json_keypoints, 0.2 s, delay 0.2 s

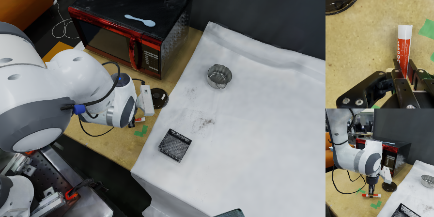R 500 -46 18, 0 0 -100, -63 -78 -1, 16. Camera 286 -415 943, 34 29 -89, 65 -76 0
{"arm": {"points": [499.7, -46.4, 137.5, 511.7, -31.9, 17.6, 488.9, -60.2, 17.4]}}

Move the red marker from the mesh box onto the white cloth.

{"arm": {"points": [499.0, -47.3, 137.5, 518.3, -23.7, 17.6, 480.6, -70.1, 17.3]}}
